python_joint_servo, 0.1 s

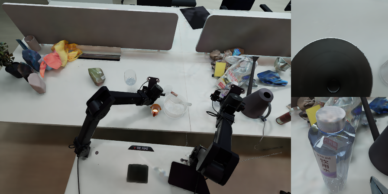R joints -27 60 35 3 -1 1, 326 -469 187, 81 -41 -42, -45 -89 0, 87. L joints -51 122 82 -3 -37 -29, 418 -47 68, 82 -7 -57, -10 -100 -1, 47. Camera -161 -26 897, 53 2 -85, 7 -100 2
right.servo_j([-0.473, 1.045, 0.602, 0.058, -0.015, 0.016])
right.gripper.move(0.087)
left.servo_j([-0.887, 2.136, 1.425, -0.047, -0.642, -0.499])
left.gripper.move(0.047)

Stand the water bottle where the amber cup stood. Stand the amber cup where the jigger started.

right.servo_j([-0.472, 1.045, 0.602, 0.061, -0.015, 0.016])
right.gripper.move(0.088)
left.servo_j([-0.896, 2.114, 1.408, -0.055, -0.648, -0.503])
left.gripper.move(0.048)
